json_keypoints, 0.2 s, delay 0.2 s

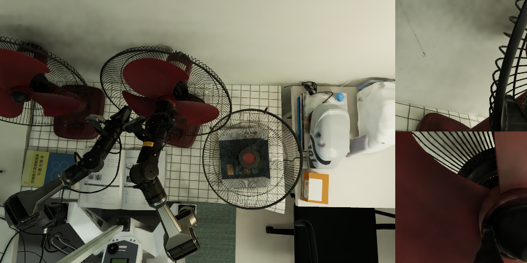R 399 -235 438, 91 -17 -37, 14 -71 69, 46. L 422 -81 329, 89 -40 -22, -21 -78 59, 10. Camera 210 -347 1213, 15 0 -99, 2 -100 0
{"right": {"points": [288.8, -213.9, 482.4, 393.9, -211.1, 415.7, 403.3, -258.0, 461.2]}, "left": {"points": [315.2, -32.5, 355.3, 418.7, -92.6, 338.0, 425.0, -68.9, 320.0]}}

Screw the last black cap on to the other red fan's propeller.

{"right": {"points": [288.9, -212.9, 482.3, 403.5, -202.7, 436.9, 395.1, -261.9, 442.1]}, "left": {"points": [315.7, -30.8, 356.9, 419.1, -91.5, 340.3, 425.7, -66.7, 321.3]}}
